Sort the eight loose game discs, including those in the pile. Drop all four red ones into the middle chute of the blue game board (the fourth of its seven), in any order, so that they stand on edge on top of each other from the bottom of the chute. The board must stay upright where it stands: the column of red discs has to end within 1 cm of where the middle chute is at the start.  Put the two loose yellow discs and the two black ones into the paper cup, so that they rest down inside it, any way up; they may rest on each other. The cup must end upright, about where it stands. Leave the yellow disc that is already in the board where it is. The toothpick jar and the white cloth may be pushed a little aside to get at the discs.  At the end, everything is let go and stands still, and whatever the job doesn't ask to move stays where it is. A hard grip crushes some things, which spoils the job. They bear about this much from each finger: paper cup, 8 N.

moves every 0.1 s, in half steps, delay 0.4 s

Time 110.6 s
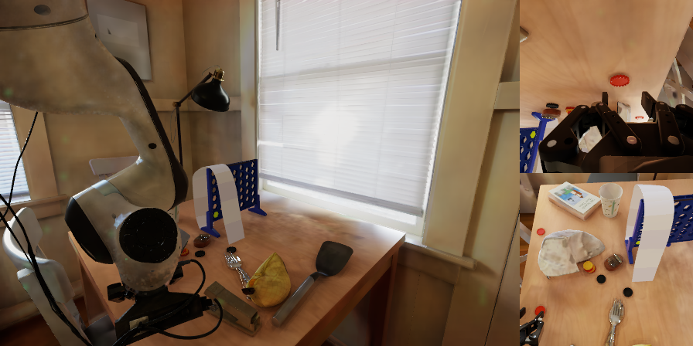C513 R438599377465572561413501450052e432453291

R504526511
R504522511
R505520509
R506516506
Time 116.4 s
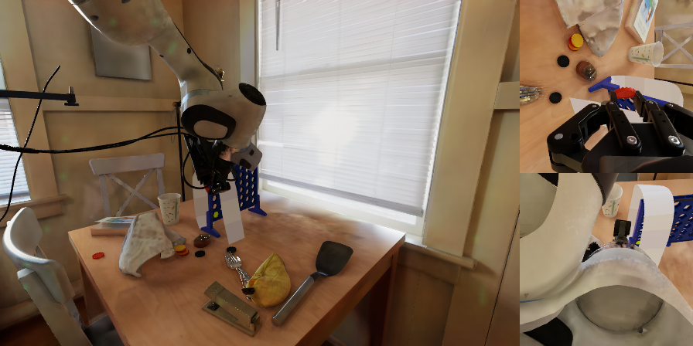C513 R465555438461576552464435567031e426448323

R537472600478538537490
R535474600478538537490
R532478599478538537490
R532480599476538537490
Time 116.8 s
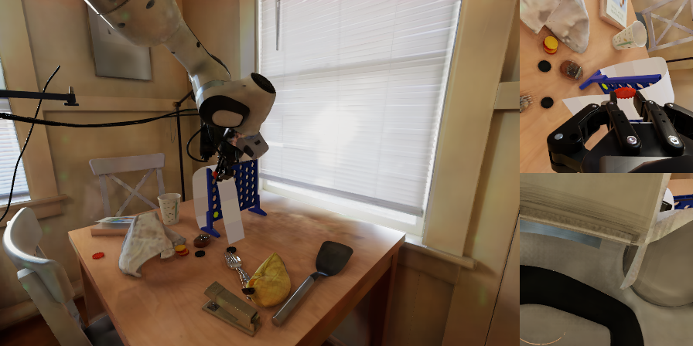C513 R470548449459575552489439579031e429452328

R529484596477538539490
R529486596477538539490
R527492594476536537490
R527496594476536537490
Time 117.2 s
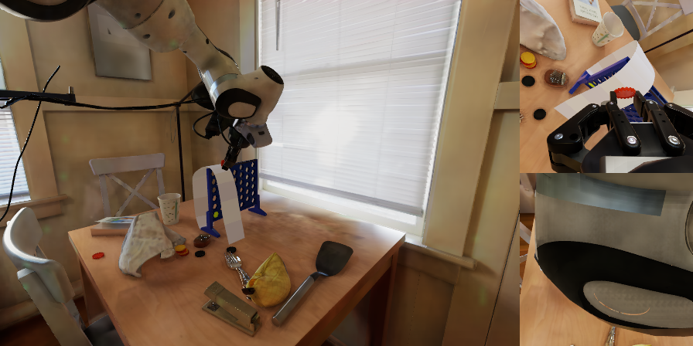C513 R475541461458574552515449585031e433458335

R522502594476536537490
R520506588480532534490
R516512575483526526490
R510524564486520521490
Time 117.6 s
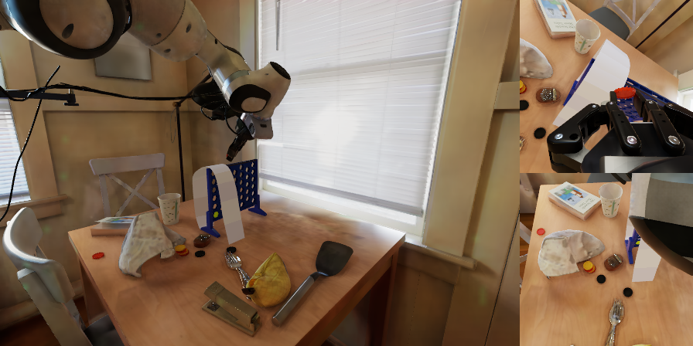C513 R478536472456573552539464585031e436466343

R505530555489516518490
R503534547492512515490
R501532542494510513490
R500532538493508511490
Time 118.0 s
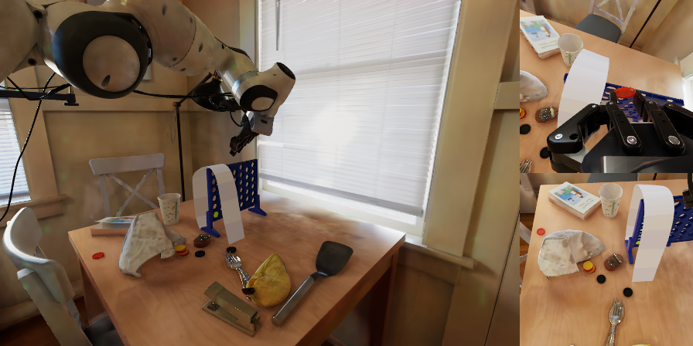C513 R480534481453572551556479580031e438476352

R497530535494508508490
R497528535494508508490
R494528533494508508490
R494526527496506506490
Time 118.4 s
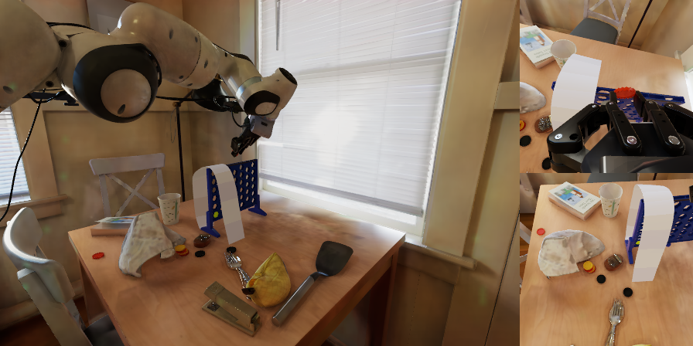C513 R481536486452571551562486577031e439484357

R494524521497504505490
R495522516
R495520512
R495518510
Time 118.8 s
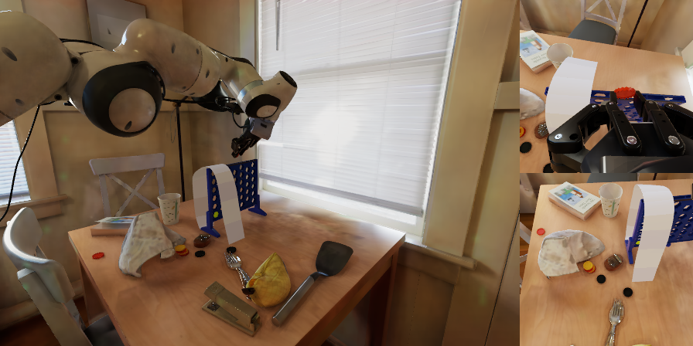C513 R481538489452571551565490575031e439489360

R493518511
R493518511
R495512510
R498506507
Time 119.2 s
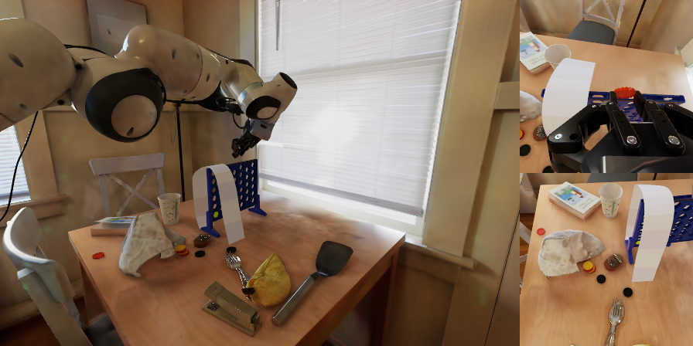C513 R481538490452571552566490575031e439491361

hold
R504496499
R503494497
R501496497
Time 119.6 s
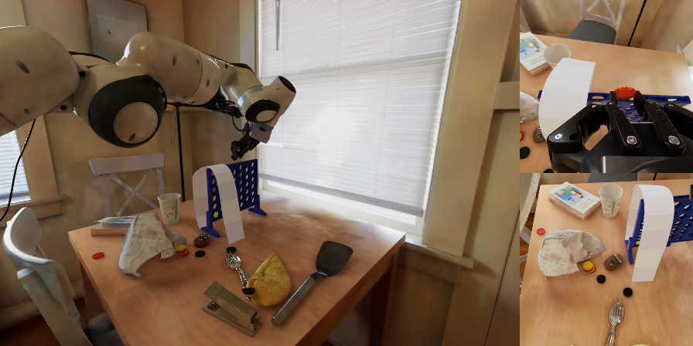C513 R480541491451571551566492575031e438493362

hold
hold
hold
hold
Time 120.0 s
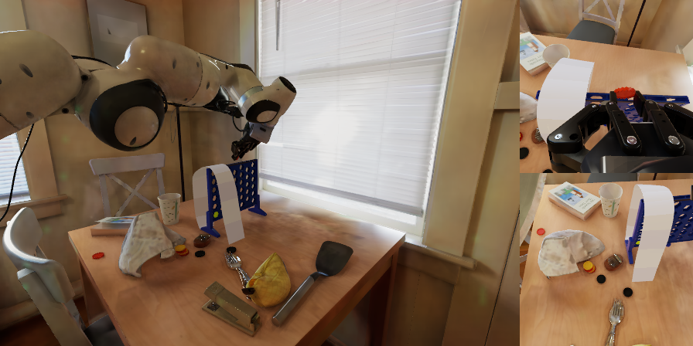C513 R481540491451571551566491575031e438494363

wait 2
R493506498
R491510499
R487514498
R491510499
R496504499
hold
R500492500
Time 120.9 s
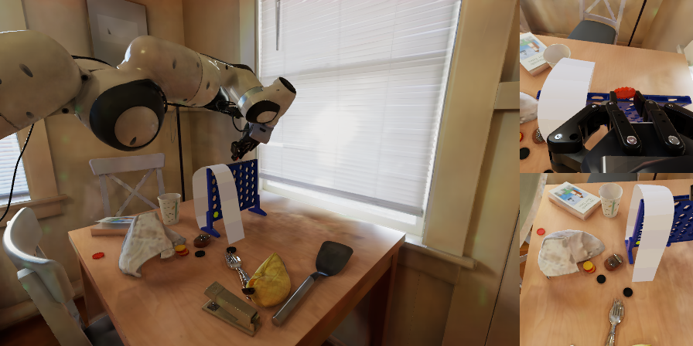C513 R480541491451571551566492575031e438494363

R501492502
R501492502
R497496499
R493502498
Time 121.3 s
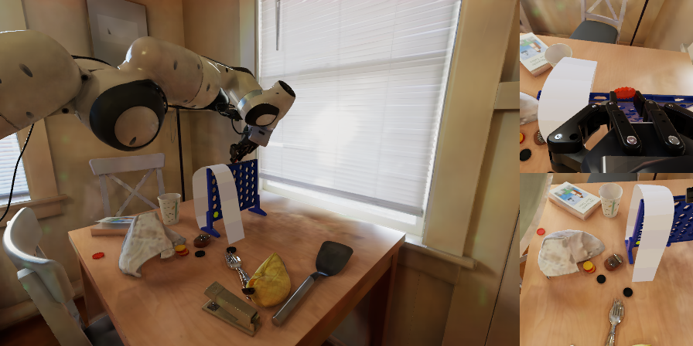C513 R479543491450570550566494575031e438494363

R492508496
R493510498
R496506501
hold
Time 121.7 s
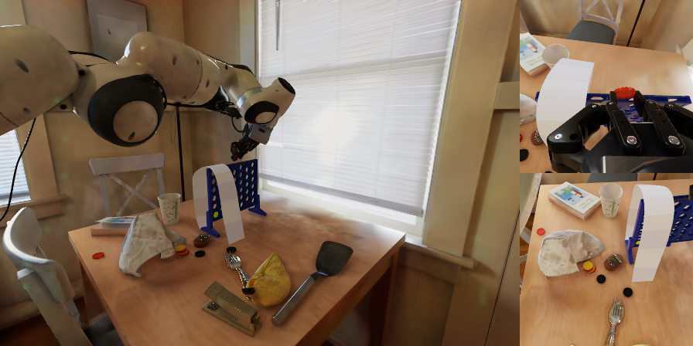C513 R480541492451570552567491574031e438492362

hold
R501498504
hold
hold
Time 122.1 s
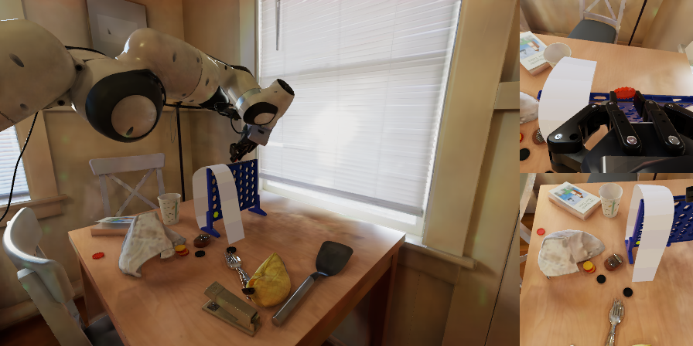C513 R479543491451571551566492575031e438491361

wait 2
R501502504
R501506504
R501510504
R501514504
R501516504
R501516504
R501514504
R501510504
R501508504
R501508504
R501508504
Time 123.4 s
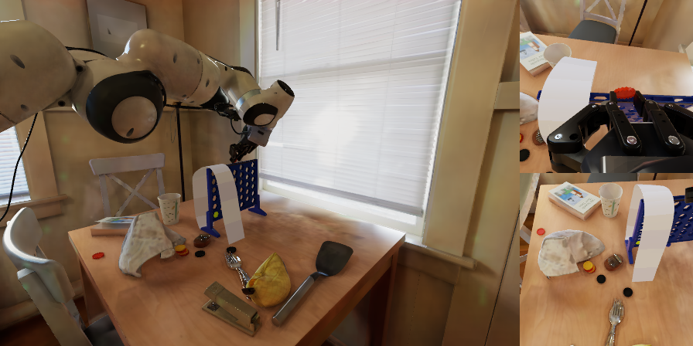C513 R479543491451570551566492575031e438491361

R501508504
R501506502
R501506502
hold
hold
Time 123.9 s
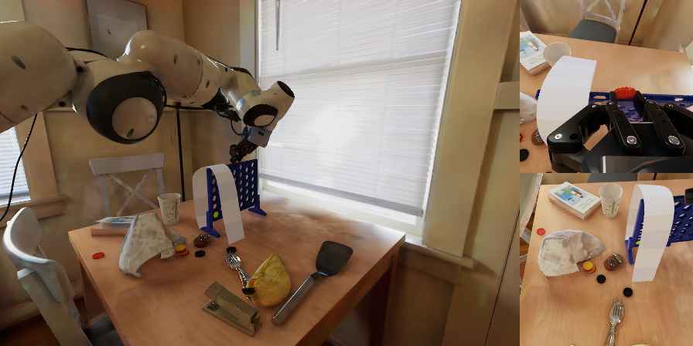C513 R479544491451570551566492575031e438492362

hold
R500496500
R500496500
hold
